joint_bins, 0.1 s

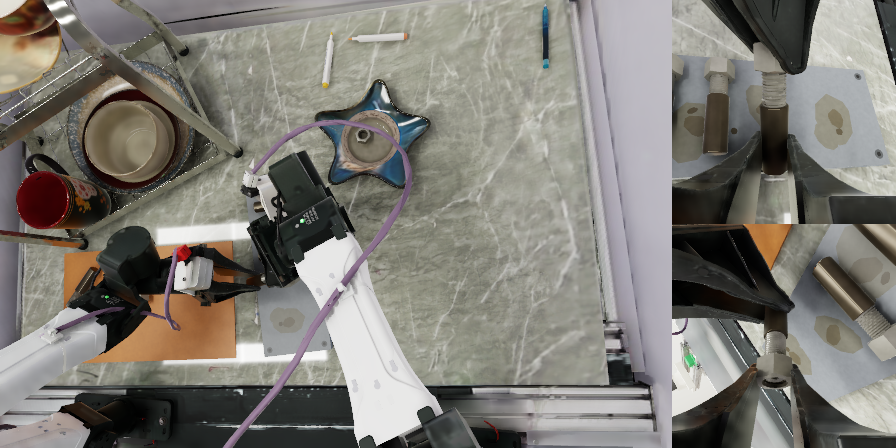R joints 29 118 89 -50 -45 1, 283 -6 102, -22 69 -69, 48 -54 -69, 26. L joints -23 102 37 27 61 20, 267 42 66, 2 -96 -28, -97 -8 22, 21. Camera 304 -194 707, 10 15 -98, 3 -99 -14

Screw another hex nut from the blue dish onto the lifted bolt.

127 128 127 128 128 147 0 128 128 128 128 128 128 0
